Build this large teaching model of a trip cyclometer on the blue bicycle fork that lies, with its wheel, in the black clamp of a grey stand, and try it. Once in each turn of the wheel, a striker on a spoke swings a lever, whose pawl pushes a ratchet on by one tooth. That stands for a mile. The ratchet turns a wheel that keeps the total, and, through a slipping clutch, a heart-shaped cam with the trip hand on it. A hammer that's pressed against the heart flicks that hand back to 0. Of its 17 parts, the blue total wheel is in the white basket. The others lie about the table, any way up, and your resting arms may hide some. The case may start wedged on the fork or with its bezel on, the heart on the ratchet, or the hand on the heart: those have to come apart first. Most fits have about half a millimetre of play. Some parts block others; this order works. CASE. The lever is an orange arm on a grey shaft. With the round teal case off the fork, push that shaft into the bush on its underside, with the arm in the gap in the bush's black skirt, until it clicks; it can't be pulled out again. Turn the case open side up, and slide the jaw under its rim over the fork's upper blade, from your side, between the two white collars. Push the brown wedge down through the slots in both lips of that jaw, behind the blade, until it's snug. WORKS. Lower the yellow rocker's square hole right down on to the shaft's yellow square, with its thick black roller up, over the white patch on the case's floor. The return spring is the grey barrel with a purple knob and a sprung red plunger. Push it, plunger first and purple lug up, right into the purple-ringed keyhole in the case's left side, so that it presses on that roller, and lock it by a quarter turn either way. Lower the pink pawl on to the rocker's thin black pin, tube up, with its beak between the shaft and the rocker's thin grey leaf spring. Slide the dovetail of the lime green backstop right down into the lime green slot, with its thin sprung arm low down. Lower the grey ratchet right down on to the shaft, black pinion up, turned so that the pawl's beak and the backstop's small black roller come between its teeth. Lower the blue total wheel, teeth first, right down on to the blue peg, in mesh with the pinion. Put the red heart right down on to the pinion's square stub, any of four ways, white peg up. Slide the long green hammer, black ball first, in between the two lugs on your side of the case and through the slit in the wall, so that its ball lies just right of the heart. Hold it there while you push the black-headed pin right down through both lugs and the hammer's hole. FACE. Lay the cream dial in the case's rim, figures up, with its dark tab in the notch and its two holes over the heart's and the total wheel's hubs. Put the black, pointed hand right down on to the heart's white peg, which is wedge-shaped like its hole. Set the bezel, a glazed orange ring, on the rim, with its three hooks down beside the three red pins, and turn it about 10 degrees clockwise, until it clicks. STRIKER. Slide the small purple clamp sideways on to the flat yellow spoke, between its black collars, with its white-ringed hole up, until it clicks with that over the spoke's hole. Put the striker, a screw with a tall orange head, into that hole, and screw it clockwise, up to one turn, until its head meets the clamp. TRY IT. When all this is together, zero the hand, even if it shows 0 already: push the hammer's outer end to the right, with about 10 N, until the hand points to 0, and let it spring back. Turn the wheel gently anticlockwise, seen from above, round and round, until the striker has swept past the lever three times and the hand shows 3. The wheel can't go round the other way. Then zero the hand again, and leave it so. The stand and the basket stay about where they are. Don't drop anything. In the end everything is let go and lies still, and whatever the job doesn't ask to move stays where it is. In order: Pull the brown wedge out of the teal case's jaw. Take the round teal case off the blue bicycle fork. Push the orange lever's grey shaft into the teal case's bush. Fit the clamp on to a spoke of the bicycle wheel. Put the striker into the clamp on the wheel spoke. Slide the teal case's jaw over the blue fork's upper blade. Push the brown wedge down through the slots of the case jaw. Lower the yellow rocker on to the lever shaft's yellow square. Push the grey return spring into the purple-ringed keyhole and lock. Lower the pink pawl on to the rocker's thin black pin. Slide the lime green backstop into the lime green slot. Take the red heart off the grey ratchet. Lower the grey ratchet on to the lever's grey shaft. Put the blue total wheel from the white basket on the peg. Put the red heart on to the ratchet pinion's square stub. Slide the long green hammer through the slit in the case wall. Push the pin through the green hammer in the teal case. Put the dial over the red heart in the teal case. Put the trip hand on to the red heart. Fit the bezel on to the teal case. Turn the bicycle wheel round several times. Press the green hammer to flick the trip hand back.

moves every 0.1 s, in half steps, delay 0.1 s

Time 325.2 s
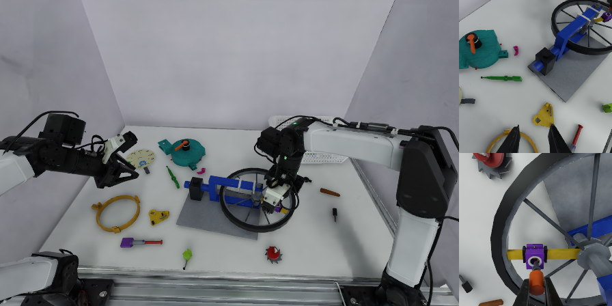C541 R544641358500600500418500557014 L435616362561568541556501417022

R506476496
R507482494
R507488494
R504488495
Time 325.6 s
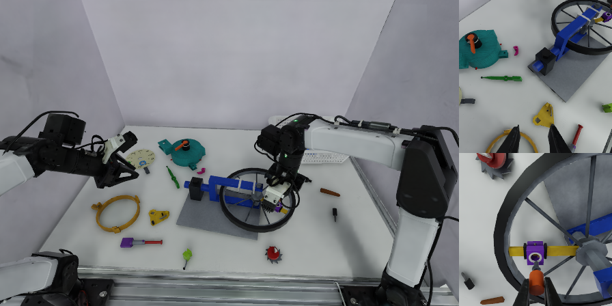C541 R544639358501600500418501557014 L435616362561568541556501417022

R501490498
R497490501
R497492501
R499496502
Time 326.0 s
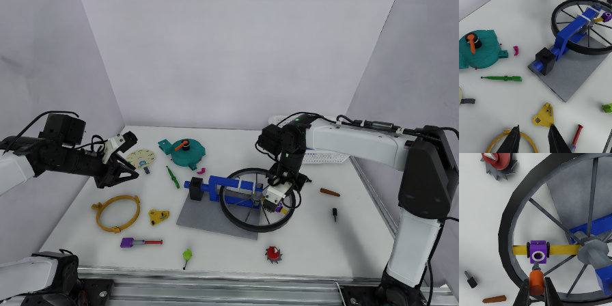C541 R545638358500600500418501557014 L435616362561568541556501417022

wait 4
R497504501
R497508501499502502490
R499508502
R499508502
R497506501
R497506501
R497508501
R497506501
R499506502
R500506500
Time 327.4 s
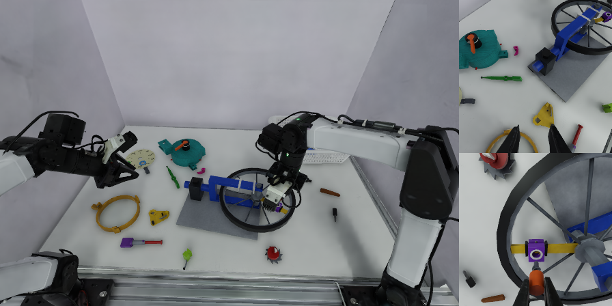C541 R544638358499600501418499557014 L435616362561568541556501417022

R501506498
R503506497
R503506497
R503506499
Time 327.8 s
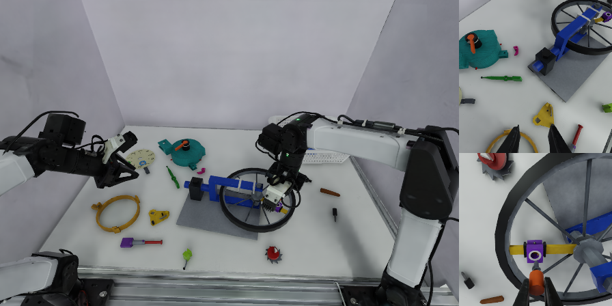C541 R544638358499600500418499557014 L435616362561568541556501417022

R502502501
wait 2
R501504498
R499506497499502497490
R499504497
R499504497
R499504497
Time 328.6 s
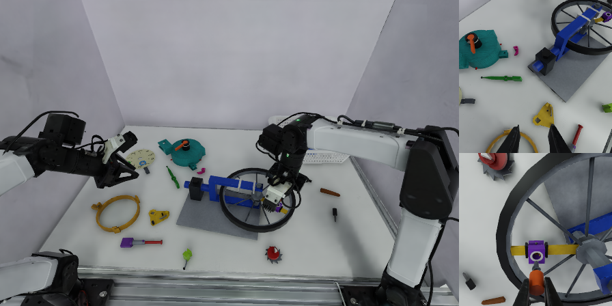C541 R545639358499600500418499558014 L435616362561568541556501417022

R499504497
R499504497
R499504497
hold
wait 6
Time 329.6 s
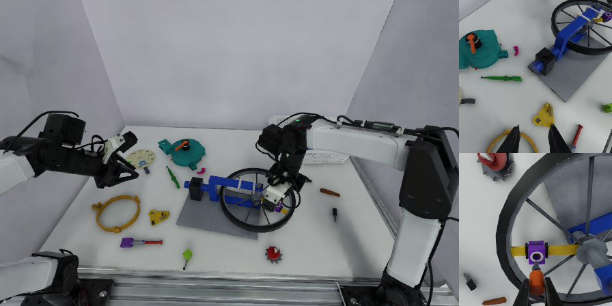C541 R545639358499600500419500558014 L435616362561568541556501417022

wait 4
R500500500
R500502500
hold
R500506500
R500508500
R500510500
R500512500
R499516502
R499520504
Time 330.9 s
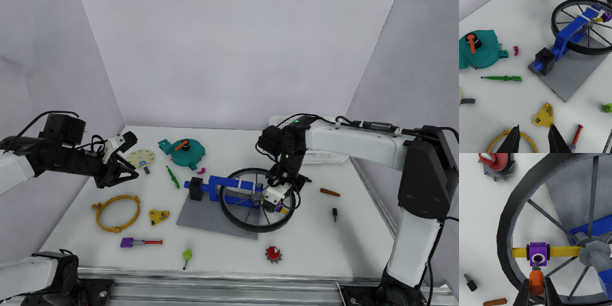C541 R545640357500600499419501558014 L435616362561568541556501417022

R496518505
R496514505
R497508503
R499508502
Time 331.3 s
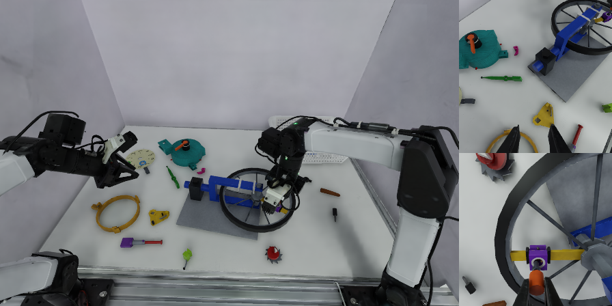C541 R545641358500600499419501558014 L435616362561568541556501417022

R499506502
R499506502
R499504502
hold
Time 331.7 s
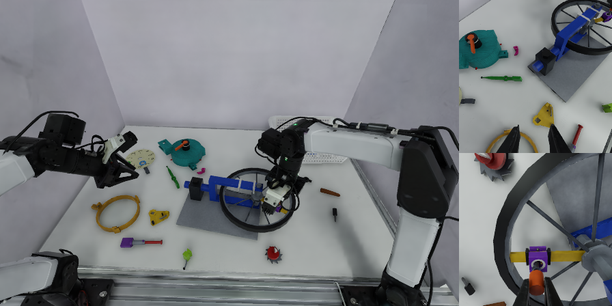C541 R545642358500600499419501558014 L435616362561568541556501417022

hold
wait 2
R497502501
R497508501
R497512501
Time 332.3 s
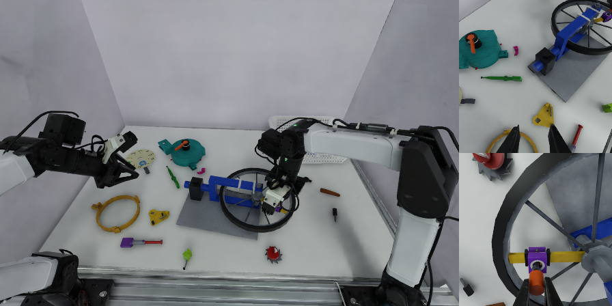C541 R545643358500600499419500558014 L435616362561568541556501417022

R497516501
R497512501
R497508501
R500506500
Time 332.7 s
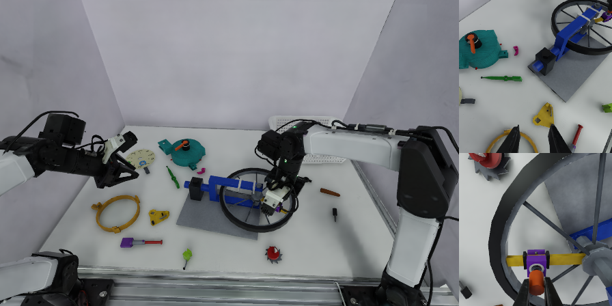C541 R544644358499600500419500558014 L435616362561568541556501417022

R500506500
R500506500
R500506500
R500506500
R500504500
R500504500
R500504500
R500504500
R500504500
R500504500
R500504500500500500505
R500504500
R501504498
R501504498
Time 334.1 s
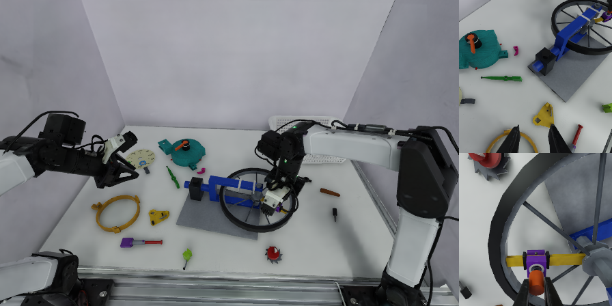C541 R544644358499600500419500558014 L435616362561568541556501417022

R501504498
R501508498
R501512498
R501512498500542500500
R501512498498584499500
R501512498498620499500
R501510496498640499500
R501510496496650499500
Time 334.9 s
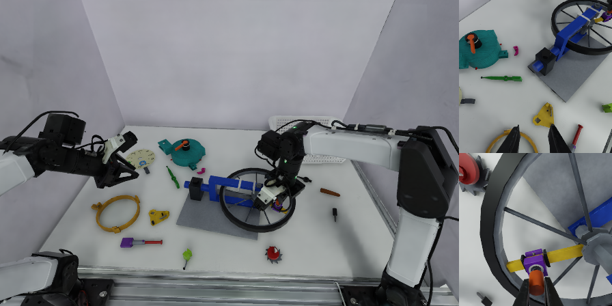C541 R544644357499600500442500582014 L435616362561568541556501417022

R501510496496654499500
R501510496496656499500
R502510494496658499500
R502508494496658499500
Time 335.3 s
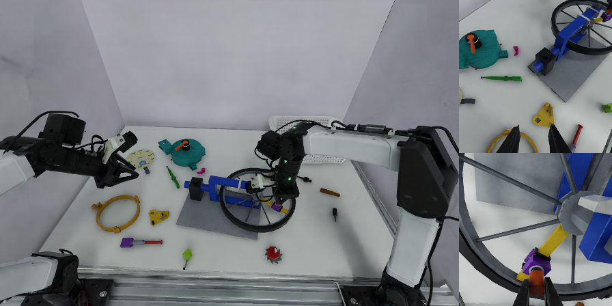C541 R543644357499600500508500600014 L435616362561568541556501417022

R502508494496660500500
R502508494496660500500
R502506494496660500500
R502506494496660500500
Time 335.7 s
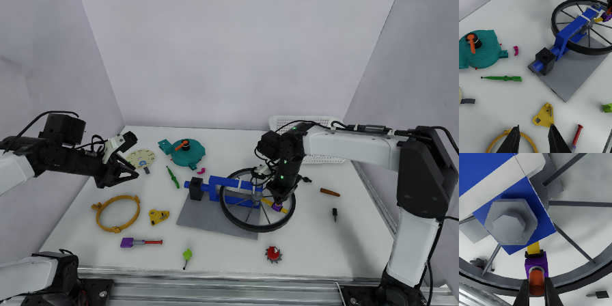C541 R541645357499600500578501562014 L435616362561568541556501417022

R502506494496658500500
R502506494496658500500
R502504494496660500500
R502504494496660500500
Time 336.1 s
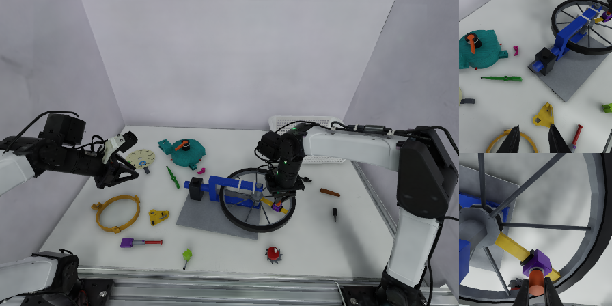C541 R540645358499600500600501504014 L435616362561568541556501417022

R500504494496660500500
R500504494496660500500
R500502494496660500500
R500502496496632500500
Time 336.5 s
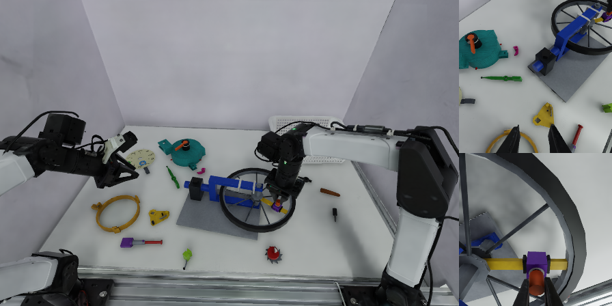C541 R540645359498600500577501437014 L435616362561568541556501417022

R500502496498604499500
R500500496498566499500
R499500497498540499500
R499500497498520499500
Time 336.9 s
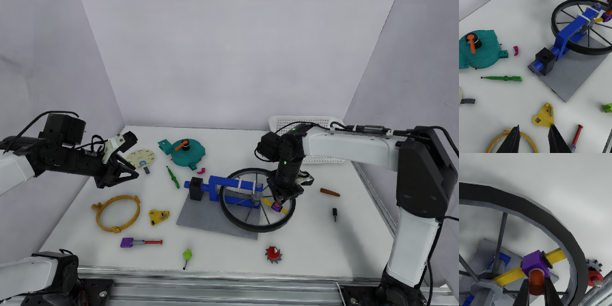C541 R541645360499600500538500407014 L435616362561568541556501417022

R499500497500510500500
hold
hold
hold
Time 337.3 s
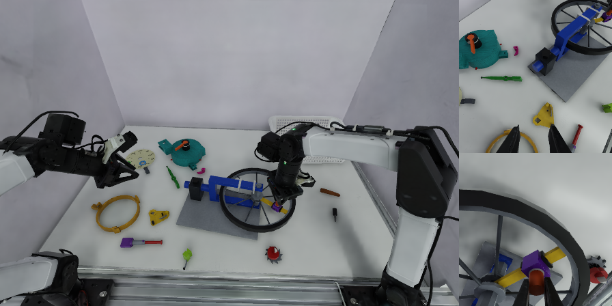C541 R541645360499600500534500406014 L435616362561568541556501417022

hold
hold
R499500497500500500514
R499500497500500500511
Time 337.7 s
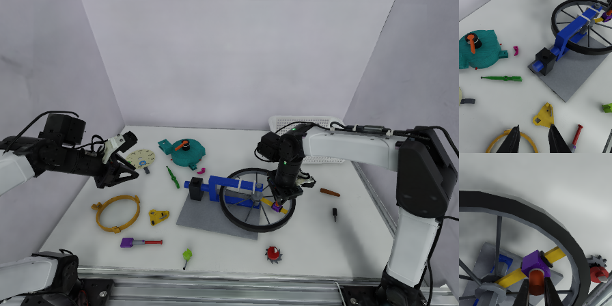C541 R541645360499600500533500406015 L435616362561568541556501417022

R498498499500500500508
R499486504
R498482506
R498482506
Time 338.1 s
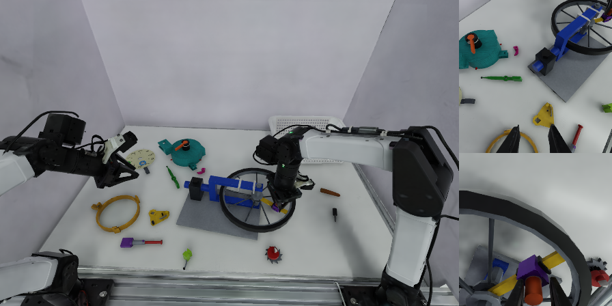C541 R541648359500600498533498406025 L435616362561568541556501417022

R498482506503456503500
R498482506503412503500
R498482506505374504500
R498482506505352504500
R498482506505342504500
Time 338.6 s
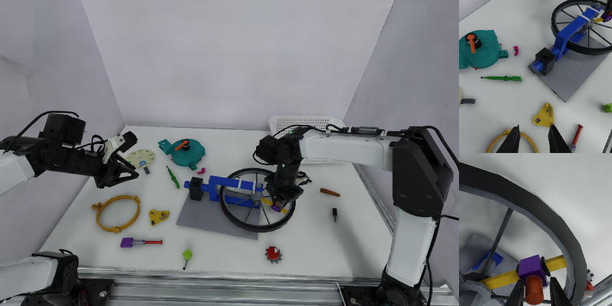C541 R541648359500600498563498422025 L435616362561568541556501417022

R498482506505336504500
R498482506505334504500
R498482506505332504500
R498482506505360504500
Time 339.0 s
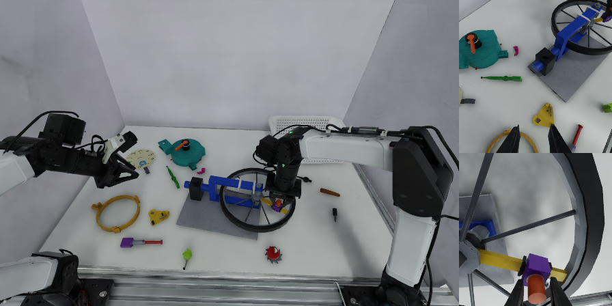C541 R540648357500600498599499484025 L435616362561568541556501417022

R498482506505390504500
R496484505503428503500
R497486503503456503500
R497486503503476503484
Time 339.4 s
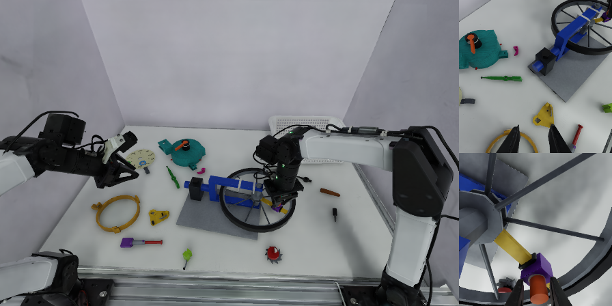C541 R541648356501600498595500532025 L435616362561568541556501417022

R497486503503486503484
R497486503503490503490
R497486503503492503495
R497486503503494503495
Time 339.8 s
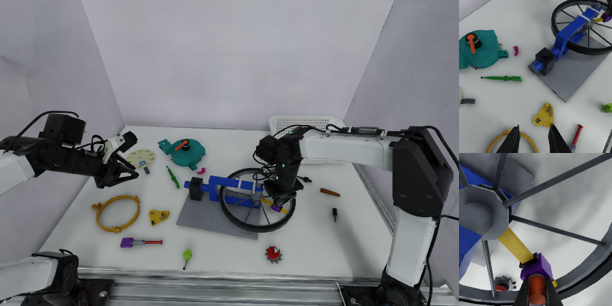C541 R541648356501600498593500538014 L435616362561568541556501417022

R497486503503496503495
R497488503503498503504
R499490504
R499492504503544503500
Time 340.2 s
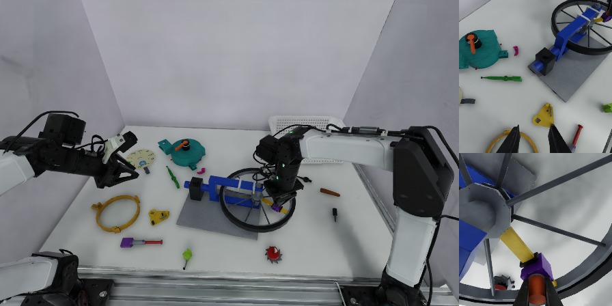C541 R541648356501600498592500540014 L435616362561568541556501417022

R499492504501588503500
R499492504501628503500
R498492506501650503500
R498490506502662501500
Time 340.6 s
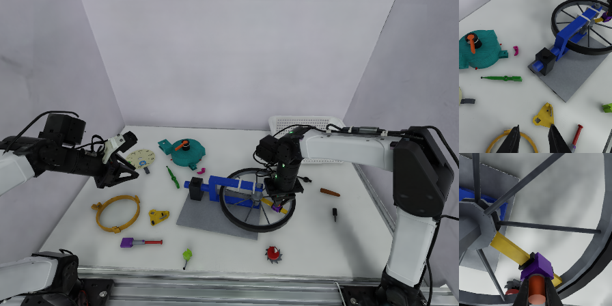C541 R540648356500600497600500509014 L435616362561568541556501417022

R500490506502668501500
R502490507502672501500
R503490508503674499500
R508490512503648497500
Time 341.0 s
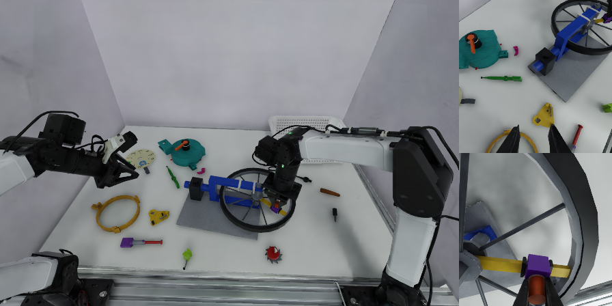C541 R538648356498600496582500443014 L435616362561568541556501417022

R516490519506624496500
R523490524507588492500
R528490528510562491500
R532490529510544491500
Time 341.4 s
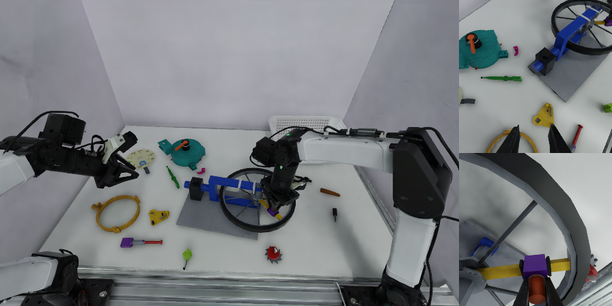C541 R536648355495600494550498413015 L435616362561568541556501417022

R533490532511534489500
R533490532511530489500
R533490532511526489500
R532492529511524489500
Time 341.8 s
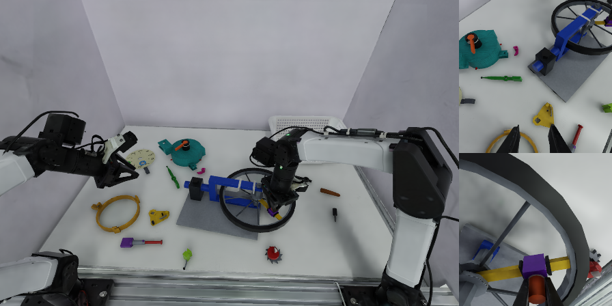C541 R536648355494600494543497410015 L435616362561568541556501417022

R532492529511520489500
R528492528510516491500
R522492521510508491500
R508492507506500496500
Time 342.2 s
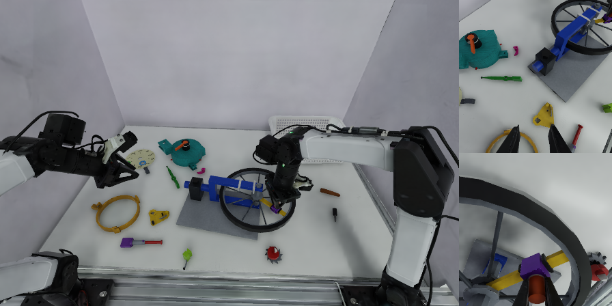C541 R540648359497600497533498406015 L435616362561568541556501417022

R502492501505496498500
R500494500503494497500
R501494498503494499500
R499494497
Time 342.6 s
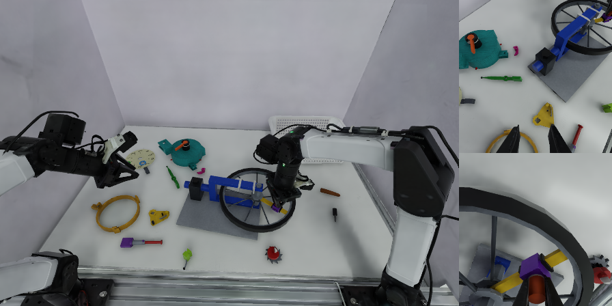C541 R540648360498600498532499405015 L435616362561568541556501417022

R499494497
R497494497
R497494497
R497494497
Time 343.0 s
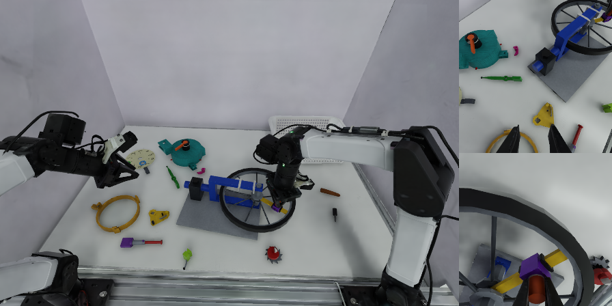C541 R540647360499600499533499405015 L435616362561568541556501417022

R498494495
R498494495
R498494495499498502514
R498494495499498502510
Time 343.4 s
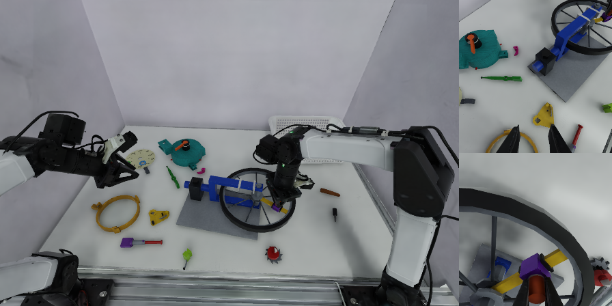C541 R541647360500600500534500406016 L435616362561568541556501417022

R495498492497498503507
R483532483485498505500
R481562476478498502500
R481564476478498502500
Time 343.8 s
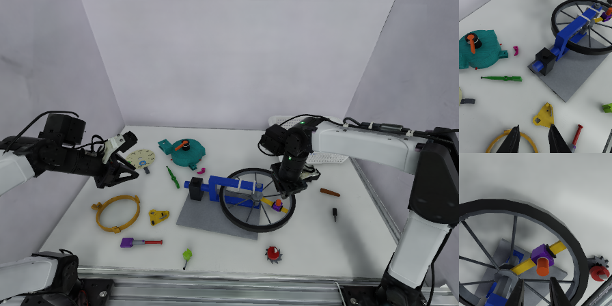C541 R543639362500600509533509406025 L435616362561568541556501417022

R481554478480498503500
R481514482485498505500
R483470489491498507500
R485456494497498507500
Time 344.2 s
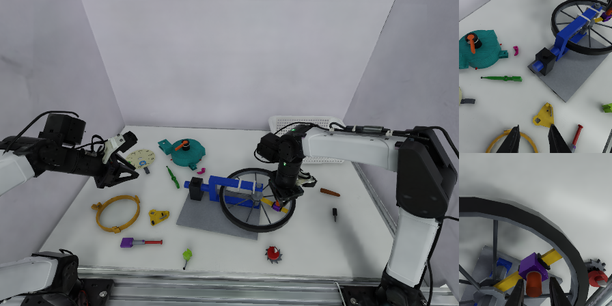C541 R542646360501600501534500406025 L435616362561568541556501417022

R488458498
R494472493
R499478491
R498478495
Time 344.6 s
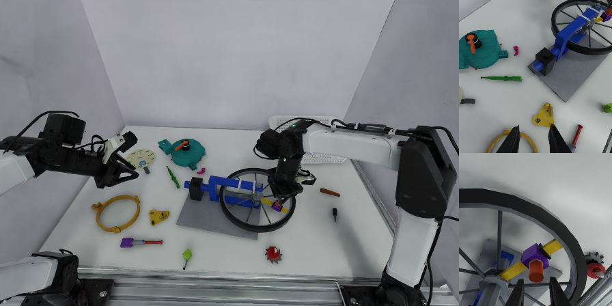C541 R541643360500600500534500406025 L435616362561568541556501417022

R497478497
R496480499
R496484499
R498488499
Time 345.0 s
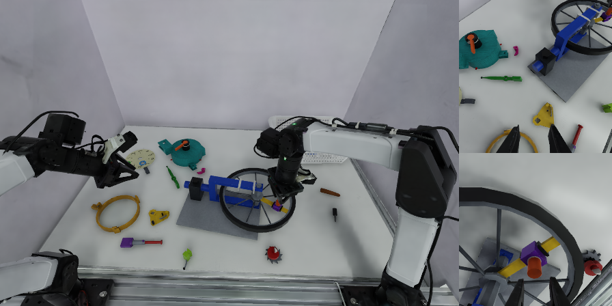C541 R541642360500600499534499406025 L435616362561568541556501417022

R500490500
R499490502
R499492502
R497496501
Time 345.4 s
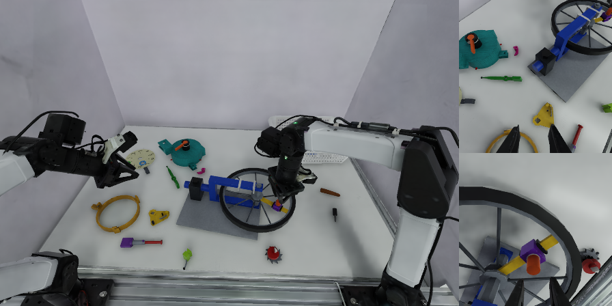C541 R541640359499600499534500406025 L435616362561568541556501417022

hold
hold
hold
L502494529497496501505
L506488558494490504505
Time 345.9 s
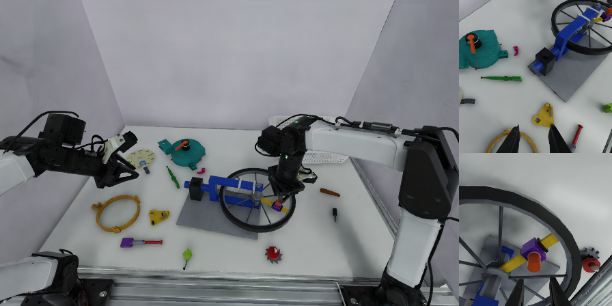C541 R541640360498600500534500406025 L436616362561568541556501417023

L508480582491486507500
L509478595493482508506
L506486598492480510506
L505484596495480509500
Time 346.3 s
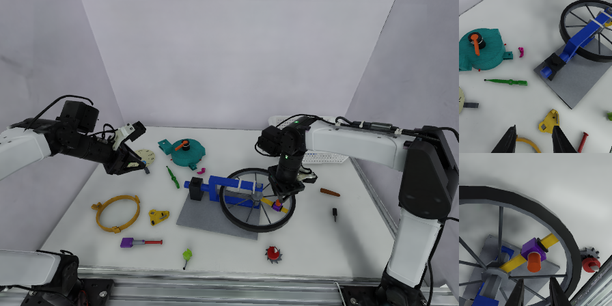C541 R541640360498600500534500406025 L438615372558572538558496419030

L508490599494478511505
L509500600494478511505
L511506596494478511500
L512512594496478511506
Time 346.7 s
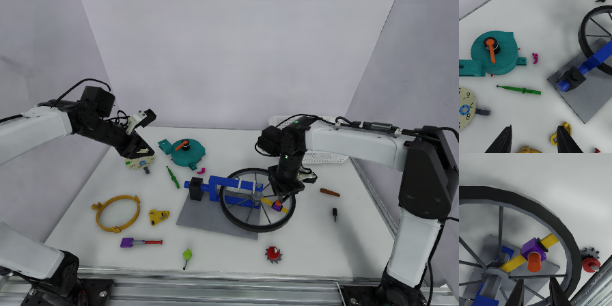C541 R541640360498600500534500406025 L440615387552576538564494423036

L513514597496478511505
L514516593498478512500
L516522594498478510505
L516528589498478510505
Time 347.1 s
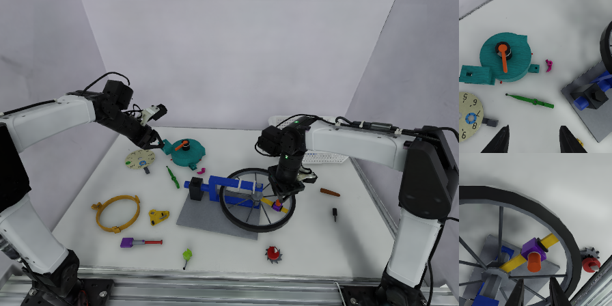C541 R541640360498600500534500406025 L443619400546580538570494428041

L516528589498478510500
L517532590500478511505
L521536587500478511505
L520540582500480511500
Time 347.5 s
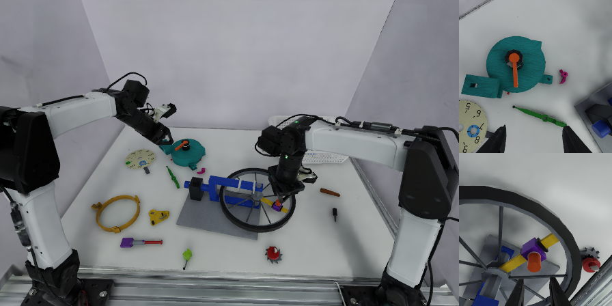C541 R541640360498600500534500406025 L447626414539584538575495435049

L522546579500480511500
L519544574502480511500
L515540563503480510500
L511526551503484508500
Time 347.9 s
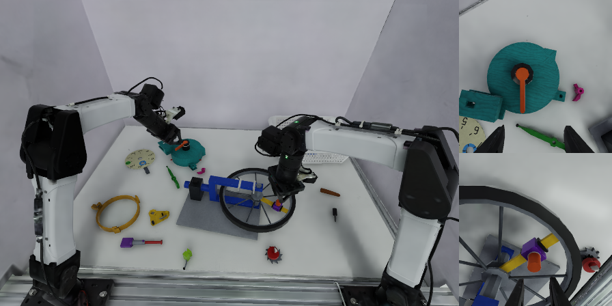C541 R541640360498600500534500406025 L451634422534586538579496439049

L507520543506486507500
L505514538507488505500
L505514532507490505500
L506514530505492504500
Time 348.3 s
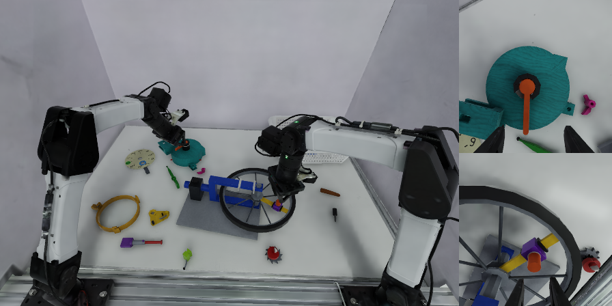C541 R541640360498600500534500406025 L452639427530587538582497442049

L507512528505492504500
L507508528507494503500
L505506526507494503500
L505506526507494503500
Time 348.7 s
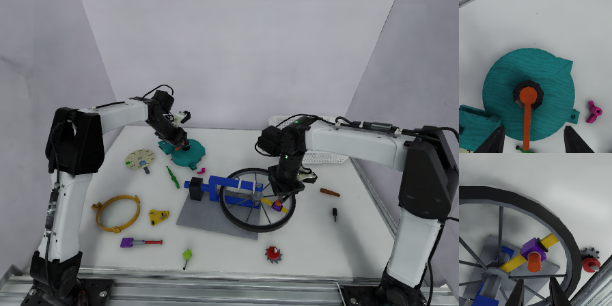C541 R541640360498600500534500406025 L453643429530587538582497443049

L505506526507494505500
L505502521507494505500
L502498518506494502500
L499494515506494502500
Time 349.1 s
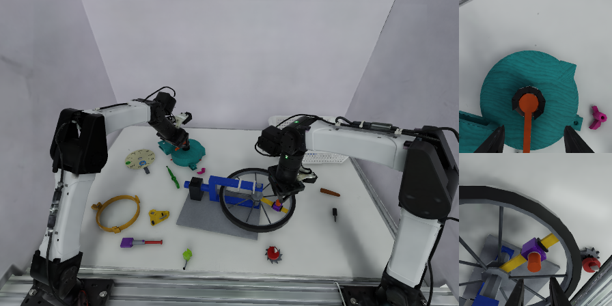C541 R541640360498600500534500406025 L454644430529588539583498444049

L499492515506494502500
L499492515507494503500
L499492515507496503500
L500492513506496502500
